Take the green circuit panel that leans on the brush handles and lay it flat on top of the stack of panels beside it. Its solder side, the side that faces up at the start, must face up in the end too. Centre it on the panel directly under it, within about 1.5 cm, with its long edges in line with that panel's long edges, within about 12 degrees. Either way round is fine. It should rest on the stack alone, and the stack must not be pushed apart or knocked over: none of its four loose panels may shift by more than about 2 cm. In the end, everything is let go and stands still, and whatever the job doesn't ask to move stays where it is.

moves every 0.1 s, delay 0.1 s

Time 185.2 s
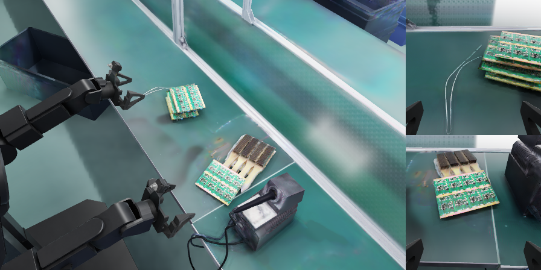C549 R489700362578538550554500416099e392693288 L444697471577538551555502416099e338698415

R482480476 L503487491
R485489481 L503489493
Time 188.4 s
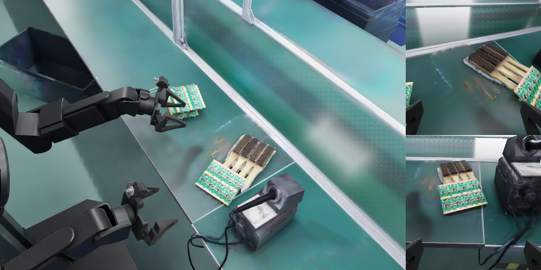C549 R480688352579536550554499416099e383686279 L491687424593535495500486401099e372694430

L543514415506530509500e566466526
L532521427509528511500e564460523
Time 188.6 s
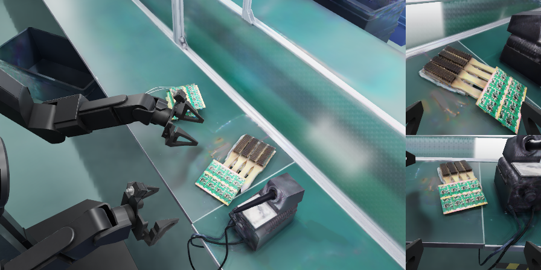C549 R480688352579536550554499416099e383686279 L501686405589538475478487403099e386688435

L523528445512524513500e559455521
L517532465515519513500e554452518
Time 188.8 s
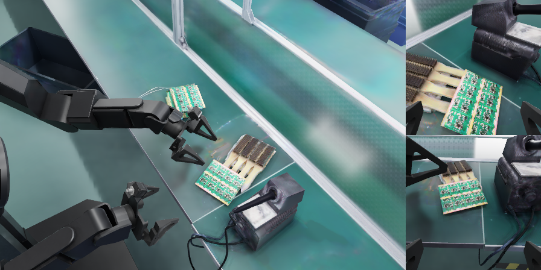C549 R480688352579536550554499416099e383686279 L507688390580546461460491409099e398680439

L514533483516515512500e548451514
L512532499516511512500e541453510
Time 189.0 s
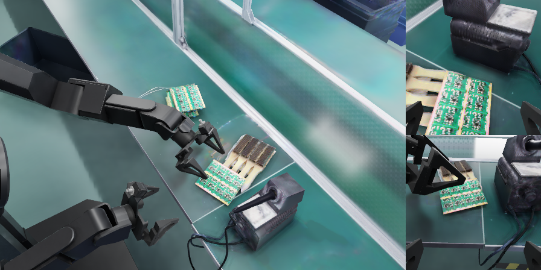C549 R480688352579536550554499416099e383686279 L510693383570555455449496414099e409670443

L512529513516507510500e534456507
L511523521515504508500e528460505
